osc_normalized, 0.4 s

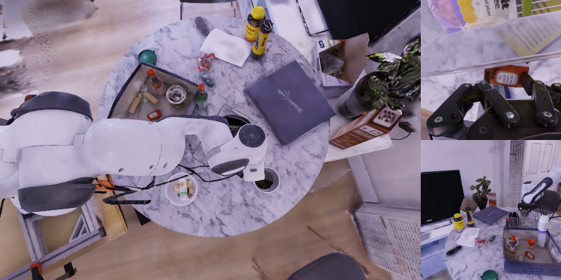R 688 -286 57, 8 -20 -98, 93 38 0, 54. Camera 500 -288 942, 10 20 -98, 90 -44 0

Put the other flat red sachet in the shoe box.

[-0.060, 0.205, 0.614, 0.030, 0.008, 0.078, 0.68]
